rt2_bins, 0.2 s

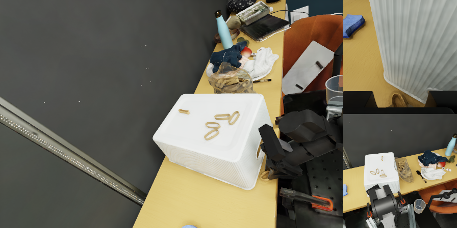R 338 113 15, 73 42 -54, 50 -87 0, 21. Camera 218 352 582, 69 -43 -58, -72 -51 -48

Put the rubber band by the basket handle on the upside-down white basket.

0 123 125 134 128 128 128 255
